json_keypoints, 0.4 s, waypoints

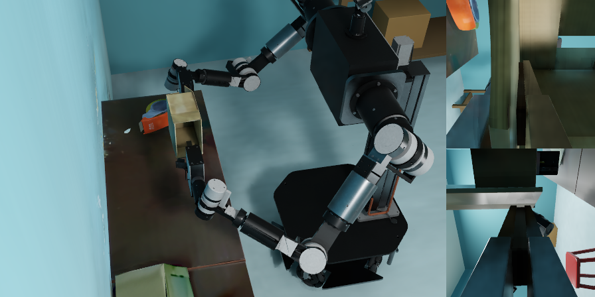R 628 23 220, 0 100 -1, 0 -1 -100, 0. L 658 159 211, 0 -100 -3, 0 -3 100, 2. Base. Camera 812 1533 1516, -14 -71 -69, -98 19 0
{"right": {"points": [628.5, -97.1, 222.1, 628.1, 23.1, 230.4, 628.1, 22.8, 210.4]}, "left": {"points": [657.2, 279.0, 214.8, 657.7, 158.7, 222.3, 657.8, 159.4, 199.9]}, "base": [0.0, 0.0, 0.000]}

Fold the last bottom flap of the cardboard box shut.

{"right": {"points": [653.9, -75.2, 224.5, 653.5, 44.9, 233.2, 653.5, 44.7, 213.2]}, "left": {"points": [657.3, 279.0, 214.8, 657.8, 158.8, 221.2, 657.9, 159.4, 201.2]}}
